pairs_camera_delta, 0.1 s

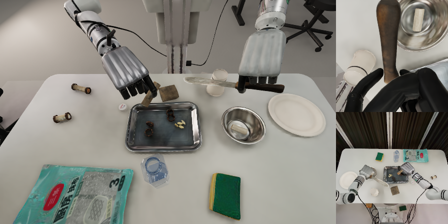R -50 -51 403, 66 30 69, 52 47 -71, 20, tips -32 95 115, -51 112 136, -39 71 78, -49 76 61, -64 78 50. L 220 -75 411, -10 43 90, -44 79 -43, 23, tips 20 95 120, 42 117 141, 33 73 79, 47 77 69, 61 81 58. Camera 469, -4 -54 -84

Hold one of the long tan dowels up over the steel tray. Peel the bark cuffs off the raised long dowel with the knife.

R: position x=+5 y=-12 z=-4 rotation rx=+1.6 ry=+7.6 rz=-4.2 grip=-20 thumb thumb_x=+0 thumb_y=+0 thumb_z=+0 index index_x=+0 index_y=+0 index_z=+0 | L: position x=+64 y=-28 z=+12 rotation rx=+0.3 ry=-4.9 rz=-4.0 grip=-23 thumb thumb_x=+0 thumb_y=+0 thumb_z=+0 index index_x=+0 index_y=+0 index_z=+0 ring ring_x=+0 ring_y=+0 ring_z=+0
